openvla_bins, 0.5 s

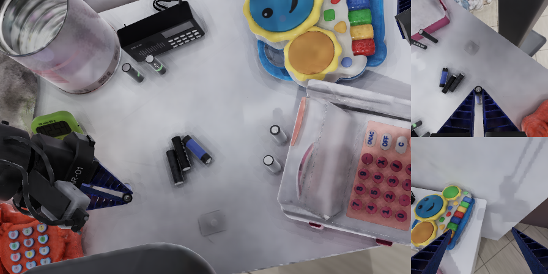R 267 -187 703, -14 -55 82, 87 -46 -16, 103. L -110 79 853, 78 30 55, -46 87 17, 13. Camera 835, -30 -24 -92

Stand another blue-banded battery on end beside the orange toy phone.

128 128 128 128 128 128 255 116 128 130 81 150 77 0
